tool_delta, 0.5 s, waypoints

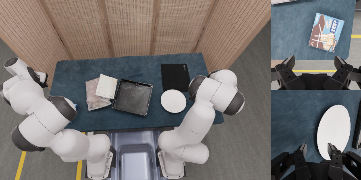R 432 1146 522, -62 78 8, -78 -62 10, 47. L -633 944 498, 0 100 0, 5 0 -100, 85. Camera 1209, -2 88 47, 100 2 0

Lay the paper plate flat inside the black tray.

R506505553500501500501 L500500500500500500500
